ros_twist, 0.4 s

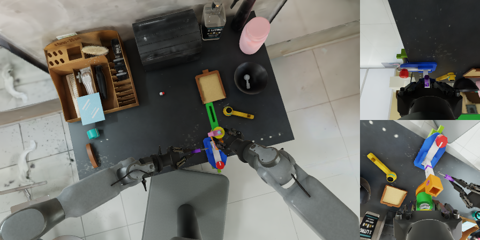R 505 -22 182, 32 44 -84, -79 61 2, 41. L 425 51 80, 34 -78 -53, 92 39 1, 14. Camera 421 114 1150, 12 1 -99, 14 -99 1

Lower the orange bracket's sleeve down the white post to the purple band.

right_twist: {linear: {x: -0.001, y: -0.001, z: 0.000}, angular: {x: -0.02, y: 0.00, z: 0.00}}
right_gripper: {position: 0.027}
left_twist: {linear: {x: 0.007, y: -0.012, z: 0.000}, angular: {x: 0.00, y: 0.00, z: 0.01}}
left_gripper: {position: 0.000}
